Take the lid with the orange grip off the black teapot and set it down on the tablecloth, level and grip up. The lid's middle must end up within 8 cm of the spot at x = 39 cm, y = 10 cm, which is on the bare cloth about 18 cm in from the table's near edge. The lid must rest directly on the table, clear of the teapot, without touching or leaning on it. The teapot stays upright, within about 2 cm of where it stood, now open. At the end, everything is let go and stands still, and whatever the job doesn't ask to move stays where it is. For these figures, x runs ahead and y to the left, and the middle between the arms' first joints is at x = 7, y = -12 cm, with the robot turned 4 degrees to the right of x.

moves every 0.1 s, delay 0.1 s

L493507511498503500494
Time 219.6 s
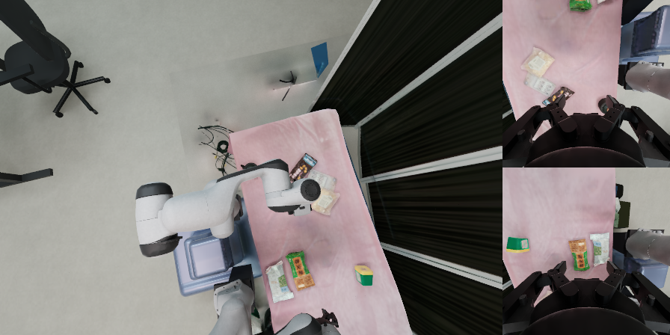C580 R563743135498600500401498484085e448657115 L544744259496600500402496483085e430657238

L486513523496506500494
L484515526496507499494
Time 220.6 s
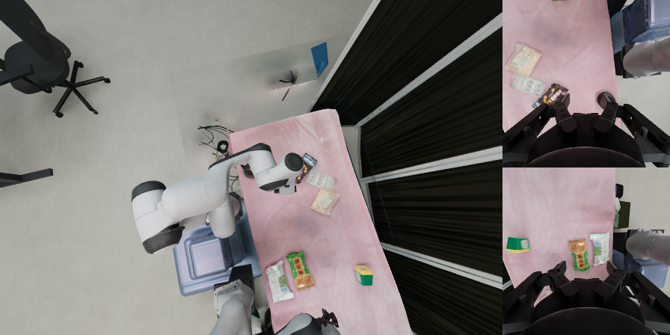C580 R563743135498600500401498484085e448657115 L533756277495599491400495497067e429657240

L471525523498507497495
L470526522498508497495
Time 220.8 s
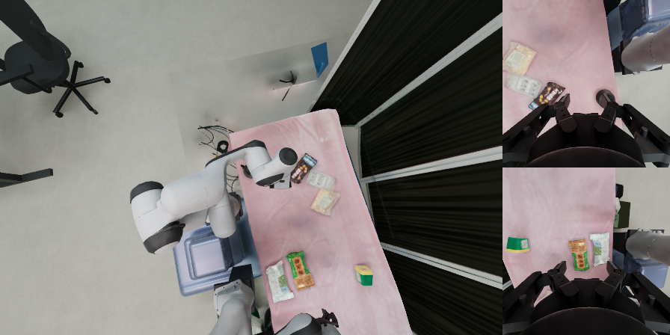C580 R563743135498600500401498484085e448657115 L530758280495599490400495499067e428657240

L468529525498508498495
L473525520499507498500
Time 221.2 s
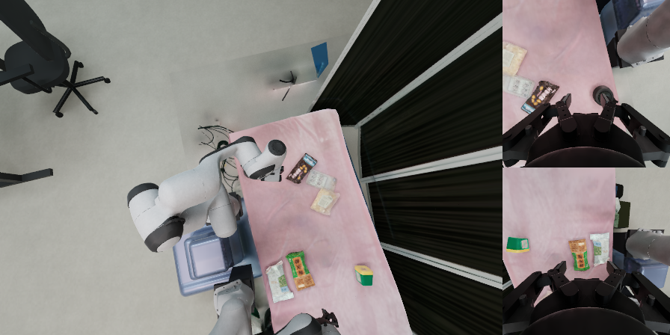C580 R563743135498600500401498484085e448657115 L522765287497599486400497506062e427658240

L469534523498509500494
L473531519498507500500
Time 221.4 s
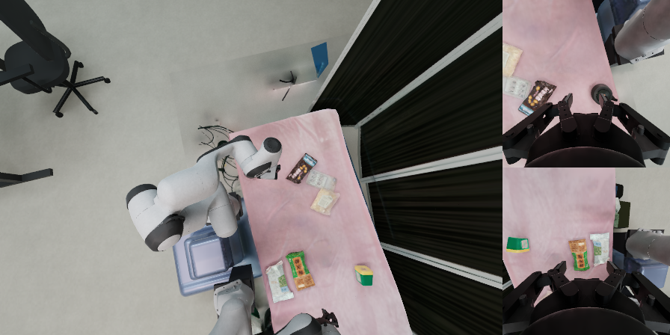C580 R563743135498600500401498484085e448657115 L519768290497599485400499509056e427658240

L473533519498507501494
L474533517498507502494
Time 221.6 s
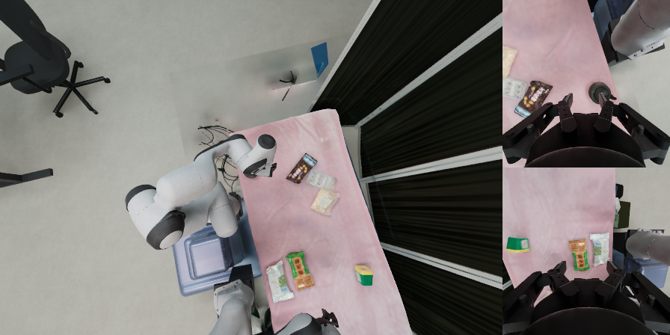C580 R563743135498600500401498484085e448657115 L515772293498599483401500512056e427658241

L475533517498507502494
L477531515498507502500
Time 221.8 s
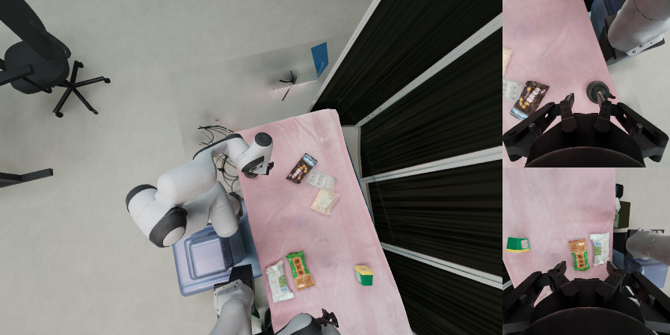C580 R563743135498600500401498484085e448657115 L512775295498598482401501515050e429657242

L481526512499506502500
L483522510500505503500
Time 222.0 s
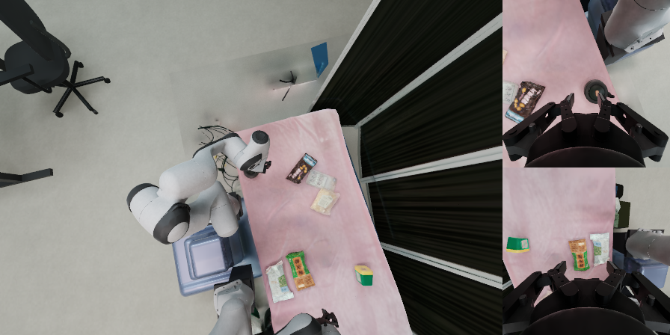C580 R563743135498600500401498484085e448657115 L509778297498598480401502517050e431656244

L485520508501503503500e511495510
L486518507501502502500e509496509
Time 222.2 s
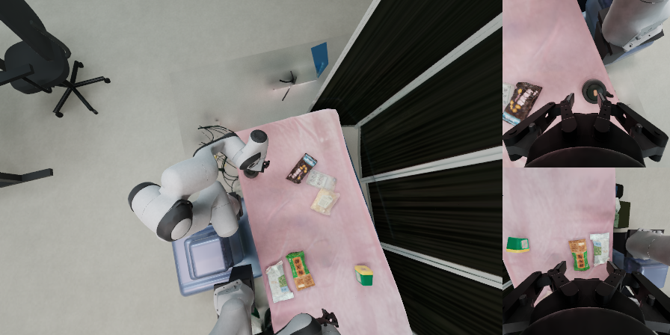C580 R563743135498600500401498484085e448657115 L508780298498598479402502518050e432655245

L487517506
L489516504501503501500
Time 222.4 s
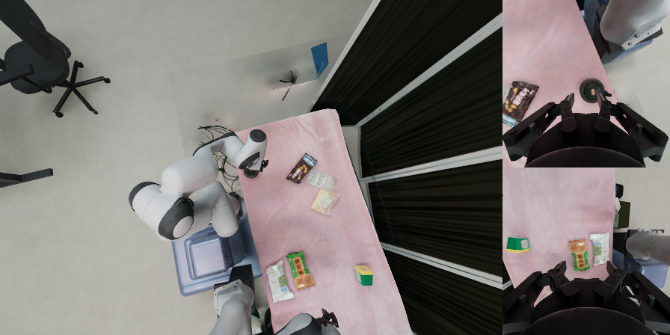C580 R563743135498600500401498484085e448657115 L507782299497598480402501518050e433655245

L489516503501503502500
L489516502501503502500
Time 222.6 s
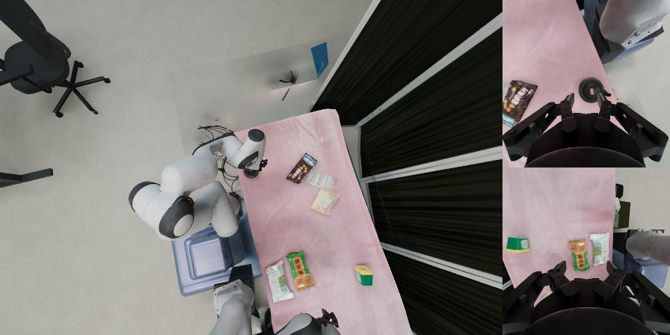C580 R563743135498600500401498484085e448657115 L505783300498598480402501518050e433655246

L490515502501502502500
L492513501501502502500
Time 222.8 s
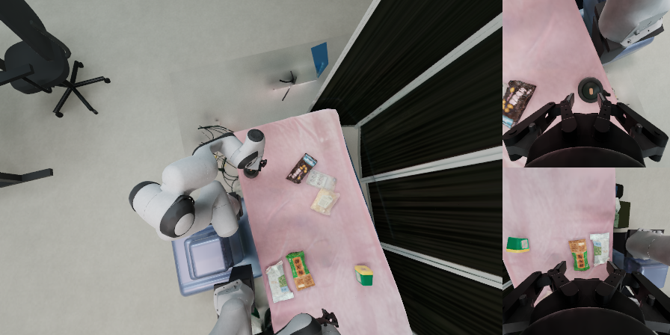C580 R563743135498600500401498484085e448657115 L505784300498598480402501518050e434655246

L493511501501502502500
L493510501501503502500
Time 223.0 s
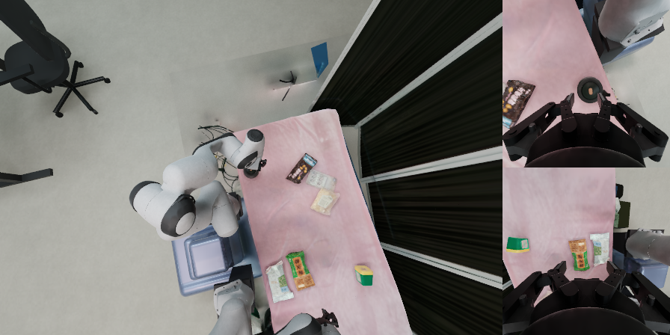C580 R563743135498600500401498484085e448657115 L505784301498598480402501518050e434654247

L493509500501503502500
L493509500501503502500
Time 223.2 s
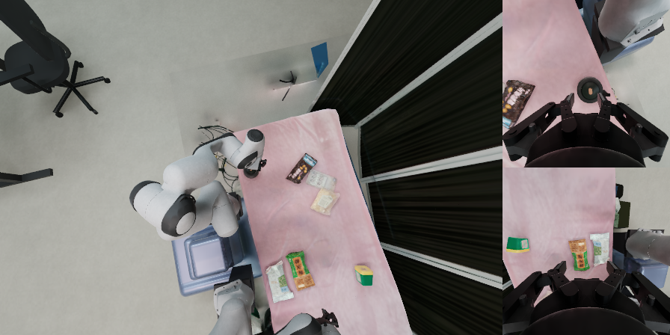C580 R563743135498600500401498484085e448657115 L504785301497598480402501518050e434654247

L495508500
L496506500
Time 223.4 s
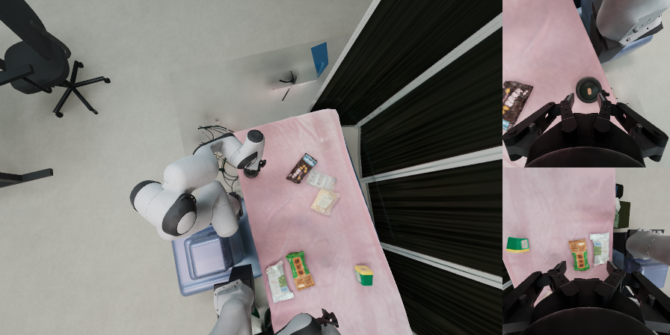C580 R563743135498600500401498484085e448657115 L504785301496598480402500520050e435654247

L498503501
hold
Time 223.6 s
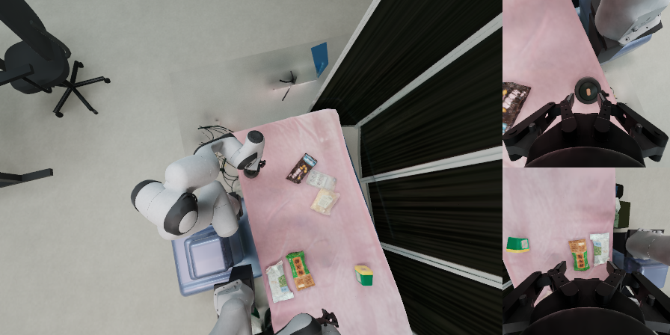C580 R563743135498600500401498484085e448657115 L503787301496598480402500521050e436654248

hold
hold
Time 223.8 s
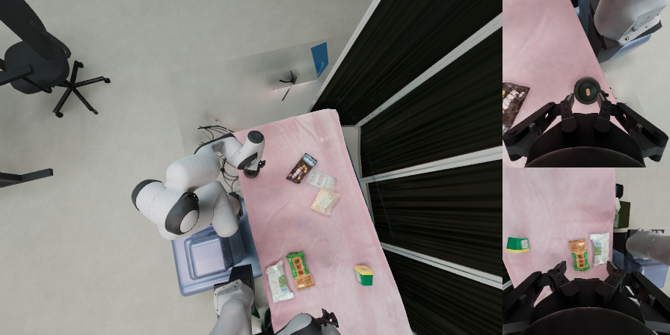C580 R563743135498600500401498484085e448657115 L503787301495598480402499521050e437654248

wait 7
L499504502500497500500
L497510503500494500500
L496517502500493500493
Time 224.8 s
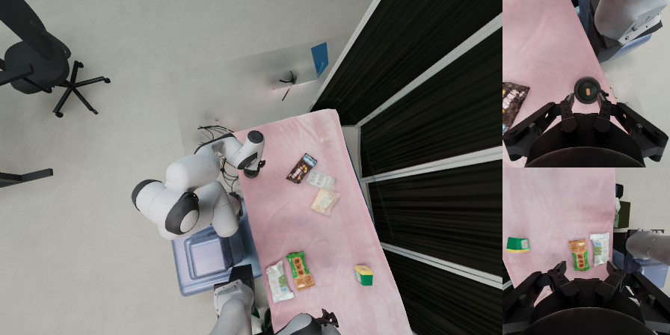C580 R563743135498600500401498484085e448657115 L503787301496598481402500520050e437654248

L495523500500492501493
L495525497499492502493
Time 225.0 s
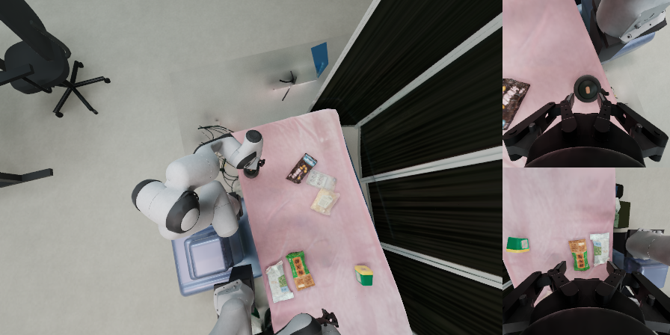C580 R563743135498600500401498484085e448657115 L503789302498598481402501518046e437653249

L496524494499493502500
L498521493498493502500
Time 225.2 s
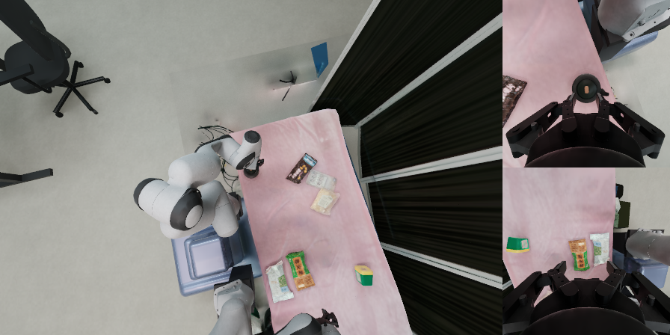C580 R563743135498600500401498484085e448657115 L502791303498598482401501515043e440653250

L501518492498493502500
L503516491498493501500
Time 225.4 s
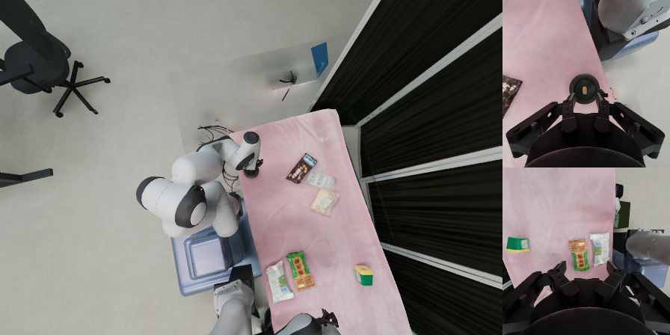C580 R563743135498600500401498484085e448657115 L500794303498598482401500514043e442652251

L504515491498493501500
L505515490498494501500
